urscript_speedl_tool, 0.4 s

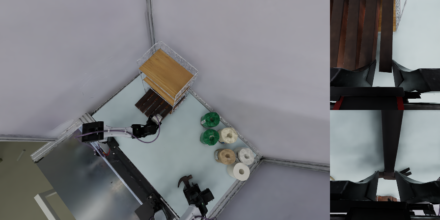R 171 1087 -269, 1 100 0, -92 1 -39, 51. L -59 1070 185, 52 56 64, 76 4 -65, 46. Camera 1124, 0 97 24, 100 0 0

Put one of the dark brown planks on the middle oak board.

speedl(in_tool([0.000, 0.010, 0.019, -0.04, -0.01, 0.00]), a=5) # right
rq_move(108) # right
speedl(in_tool([0.043, 0.017, 0.082, 0.09, 0.01, -0.09]), a=5) # left
rq_move(140) # left
